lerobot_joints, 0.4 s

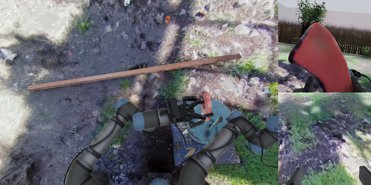R joints -137 -109 -81 -51 43 53, 230 -957 541, -33 -75 -57, -92 40 0, 88. L joints -124 -103 -81 8 46 -11, 372 -421 814, 19 -98 7, -97 -17 14, 59. Camera 149 -199 1563, 36 9 -93, 3 -100 -9
{"right_j1.pos": -137.4, "right_j2.pos": -109.0, "right_j3.pos": -80.7, "right_j4.pos": -51.0, "right_j5.pos": 42.9, "right_j6.pos": 52.5, "right_grip.pos": 100, "left_j1.pos": -124.1, "left_j2.pos": -102.6, "left_j3.pos": -81.1, "left_j4.pos": 7.7, "left_j5.pos": 45.5, "left_j6.pos": -11.3, "left_grip.pos": 67}

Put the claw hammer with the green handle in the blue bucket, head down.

{"right_j1.pos": -137.4, "right_j2.pos": -109.0, "right_j3.pos": -80.7, "right_j4.pos": -51.0, "right_j5.pos": 42.9, "right_j6.pos": 52.5, "right_grip.pos": 100, "left_j1.pos": -123.7, "left_j2.pos": -103.4, "left_j3.pos": -83.7, "left_j4.pos": 11.2, "left_j5.pos": 45.1, "left_j6.pos": -11.3, "left_grip.pos": 21}
